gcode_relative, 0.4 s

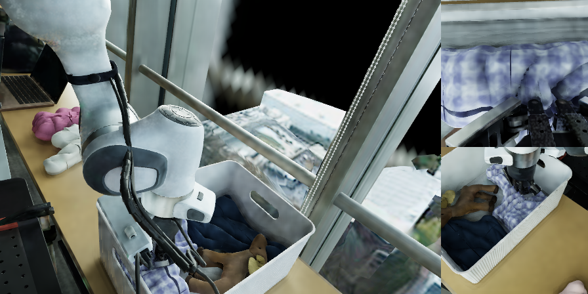R 505 -86 37, -1 0 -100, -4 100 0, 10. Camera 293 -411 554, 61 63 -48, 78 -58 22

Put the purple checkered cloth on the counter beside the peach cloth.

G91 G1 X0.1 Y0.2 Z4.7 A0.1 B-0.1 C-0.1 S0.1
